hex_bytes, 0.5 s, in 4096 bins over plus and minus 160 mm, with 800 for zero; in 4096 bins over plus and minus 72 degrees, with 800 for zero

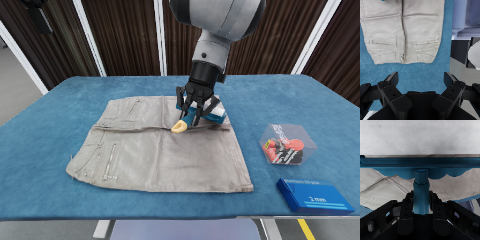R 26 281 316, -30 83 -47, 86 2 -51, 27. L -250 51 260, -1 100 0, -3 0 -100, 85. Camera 361, -1 67 74, 100 1 0

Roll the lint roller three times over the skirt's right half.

B0C7F6826800809801FFF800800800800800800004
